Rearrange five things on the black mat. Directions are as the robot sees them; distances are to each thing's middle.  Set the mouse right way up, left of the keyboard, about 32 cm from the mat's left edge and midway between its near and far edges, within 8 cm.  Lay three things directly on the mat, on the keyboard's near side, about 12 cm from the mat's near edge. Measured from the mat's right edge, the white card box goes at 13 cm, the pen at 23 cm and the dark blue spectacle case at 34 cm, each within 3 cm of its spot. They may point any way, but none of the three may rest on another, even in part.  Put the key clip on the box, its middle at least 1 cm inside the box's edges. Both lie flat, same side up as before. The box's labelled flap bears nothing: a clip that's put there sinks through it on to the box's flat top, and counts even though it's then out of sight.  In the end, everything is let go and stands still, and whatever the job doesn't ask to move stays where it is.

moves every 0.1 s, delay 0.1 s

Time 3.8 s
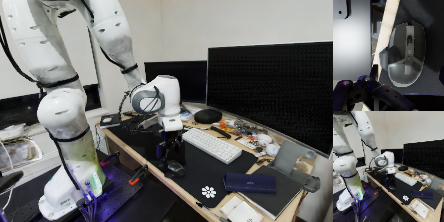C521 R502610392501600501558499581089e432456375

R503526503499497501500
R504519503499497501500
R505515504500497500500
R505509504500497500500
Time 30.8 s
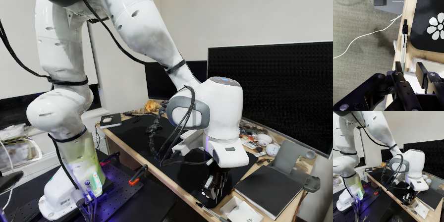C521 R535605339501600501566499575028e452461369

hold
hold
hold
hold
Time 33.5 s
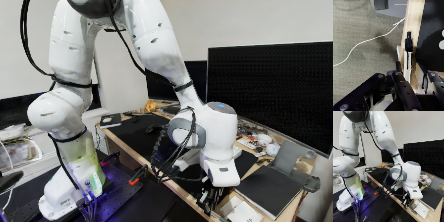C521 R532622342497600500568502573028e465468371

R504503499
R503503499
R503503499
R502502498
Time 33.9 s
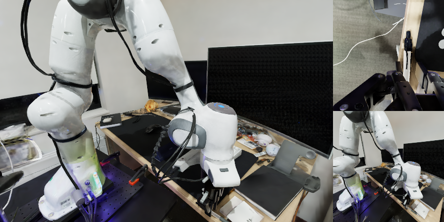C521 R533622342498600500568501573028e465469371

R500502499
hold
hold
hold
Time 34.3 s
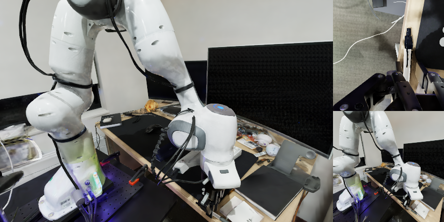C521 R533623342500600500568500573028e466469370

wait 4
R499500501
R498500501
R499500501500500500473
R499499501500500500473
R499499501500500500475
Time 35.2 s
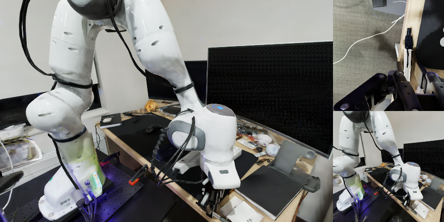C521 R533623342500600500568500573020e466469370

R501498500500500499485
R501498499500500499490
R501498499500500499490
R501490499500500500490
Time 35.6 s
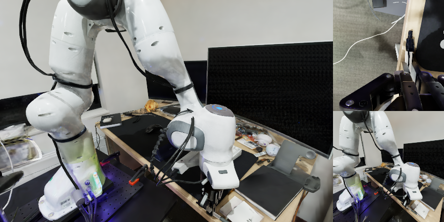C521 R533623342500600500568500573010e465469370

R501483500
R500472500
R499463500
R496460500
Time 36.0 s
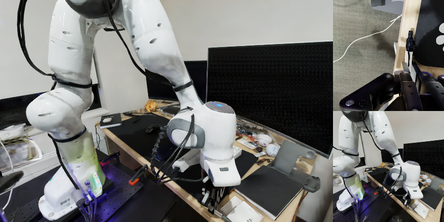C521 R534620342501600500568499574010e463468370

R494460500
R492471501
R492482501
R492491500499502502490
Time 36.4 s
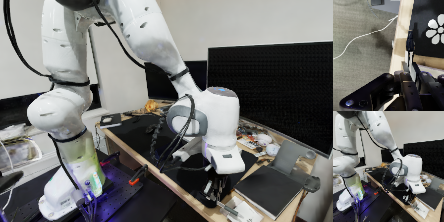C521 R535610342502600501567498574010e457464370

R492496500499502503490
R493497499499502503490
R494496499499502503490
R496496499
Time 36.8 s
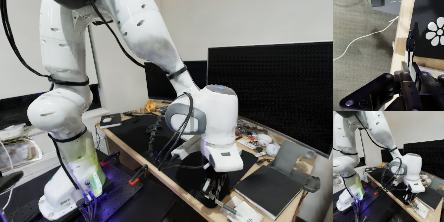C521 R534610342501600501567499574010e455463370

R498496500
R499497500
hold
hold
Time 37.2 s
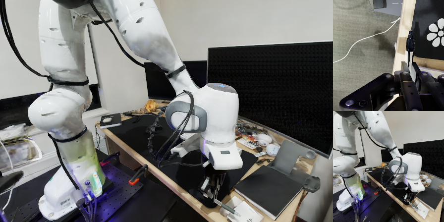C521 R533609342500600500568500573010e454462370

hold
hold
R497499513500496500490
R493497527500491500490
R487496546500480499490
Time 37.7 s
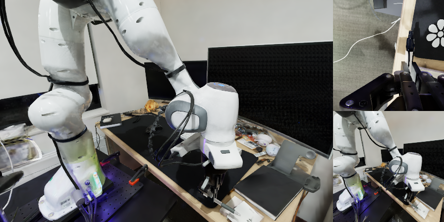C521 R533609343499600500567501574010e453462370

R483494558500470499490
R482494562501462498490
R482494561502457498490
R483495556502455497490
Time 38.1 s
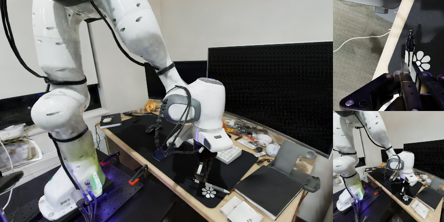C521 R528608360497600499544502590010e449460373

R485497552501454497490
R486498550501454497490
R486499550501453497490
R486500552502453497490
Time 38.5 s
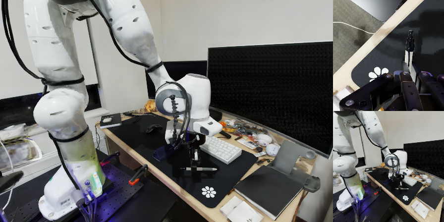C521 R523607376497600499500501600010e443458375

R486500554502453497490
R486504555502456498490
R487507555501458498490
R491515544501466497490
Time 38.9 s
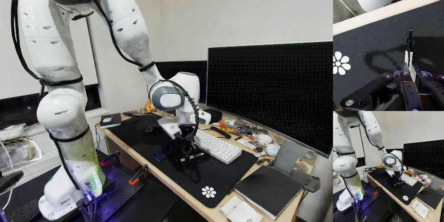C521 R518607393497600499457500590010e441458378

R494522534501472497490
R498527519501482498490
R502531509501489499490
R505529504501494499490
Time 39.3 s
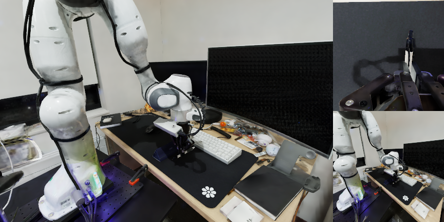C521 R514611403499600499436500577010e443458381

R507526503501496499490
R508521504502497498490
R509517504502497498490
R509514505502498498490
